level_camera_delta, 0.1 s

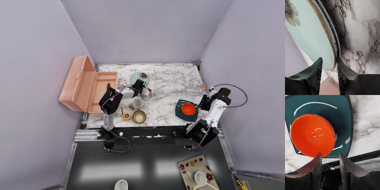R 444 804 345, -2 91 42, 91 20 -37, 28. L -57 908 608, 19 71 68, -20 70 -68, 26. Camera 950, 0 87 49, 100 0 0

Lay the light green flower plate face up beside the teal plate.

R500500500500500500501 L501503503500500500499
